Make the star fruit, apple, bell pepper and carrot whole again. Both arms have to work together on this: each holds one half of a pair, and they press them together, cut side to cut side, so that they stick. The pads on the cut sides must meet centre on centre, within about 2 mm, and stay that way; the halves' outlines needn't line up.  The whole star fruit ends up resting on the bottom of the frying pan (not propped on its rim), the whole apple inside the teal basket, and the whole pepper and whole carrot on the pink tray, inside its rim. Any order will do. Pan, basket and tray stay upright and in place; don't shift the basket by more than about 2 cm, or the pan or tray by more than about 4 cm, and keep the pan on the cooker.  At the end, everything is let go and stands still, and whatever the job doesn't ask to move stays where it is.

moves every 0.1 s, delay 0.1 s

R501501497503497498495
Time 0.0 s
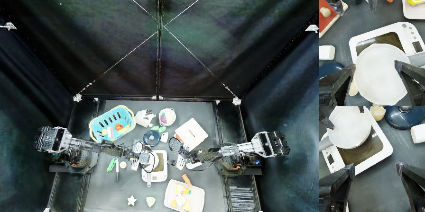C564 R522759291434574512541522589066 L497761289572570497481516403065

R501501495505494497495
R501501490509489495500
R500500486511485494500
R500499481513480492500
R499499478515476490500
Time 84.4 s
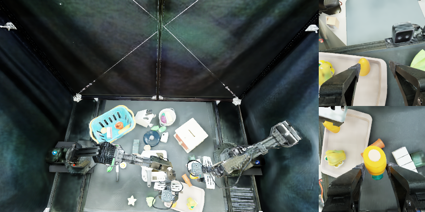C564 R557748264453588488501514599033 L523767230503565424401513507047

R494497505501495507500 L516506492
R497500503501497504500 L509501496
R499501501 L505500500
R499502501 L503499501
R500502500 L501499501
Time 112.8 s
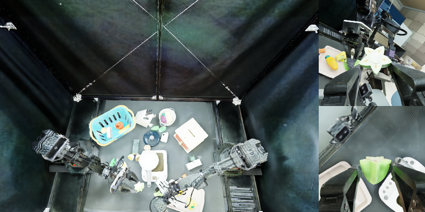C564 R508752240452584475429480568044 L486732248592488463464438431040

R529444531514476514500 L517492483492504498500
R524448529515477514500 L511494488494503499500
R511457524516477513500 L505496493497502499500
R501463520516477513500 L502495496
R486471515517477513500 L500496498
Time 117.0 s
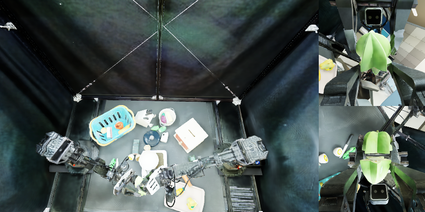C564 R484723254433571479453437438044 L490726245590478462458432440040

R507505491 L498502506
R507506491 L498502506
R507506492 L499501505
R507506491 L499501505
R506506492 L500500505
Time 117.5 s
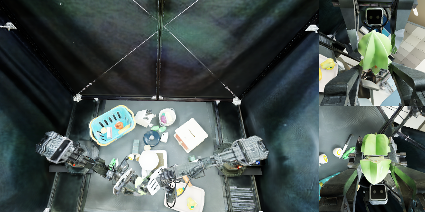C564 R485722253432571479454437438044 L489727245590479462458432439040

R503505495 L500499503
R501502500
R501502500 L500499502
R501502500
R501502499
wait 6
R501503497
R502503494
R502503495
R502504495
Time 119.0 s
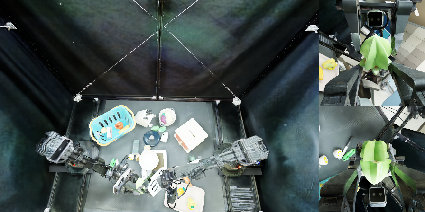C564 R486723252433571479454437437044 L489727246590479462459432439040

R502503494
R502503495
R502503494
R502503494
R502503494
R502503494
R503503494
R502503495
R503504494
R502503495
R502503494
R503503494 L500499500500499499519
R502503494 L500500500500499499519
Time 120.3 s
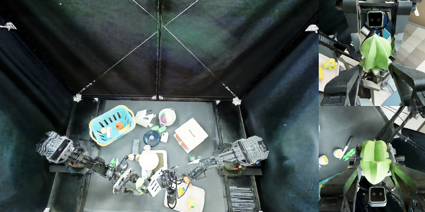C564 R486724252433571479454437437044 L489727247590479463459432439043

R501502496 L499500498500500499512
R497497503 L500505496
R497496503 L500505496
R496497503 L500504496
R496496504 L500505496
R497491506500502501500 L493505499
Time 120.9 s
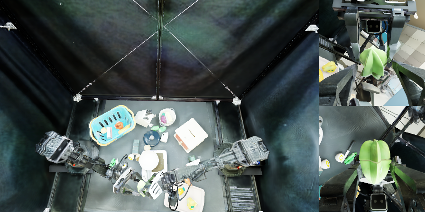C564 R488726249435572478454438436044 L489725247590477464458432439057

R497485508499503500500 L487506502
R497474517497508498500 L471510510
R498466524496512495500 L457510516
R499483538495520491500 L454504516
R501503546494525488500 L456499515501502501500
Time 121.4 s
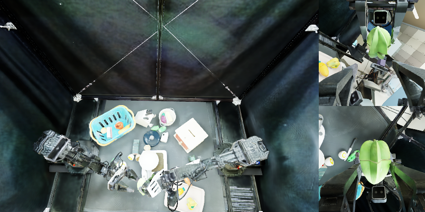C564 R488720253437575481445439443044 L480728252591477465459432439058

R503528550494528486500 L467498511
R504540549494529486500 L477500508
R506549549495530485500 L487504503
R508554549496530485500 L492506499
R510554548497529485500 L495506498
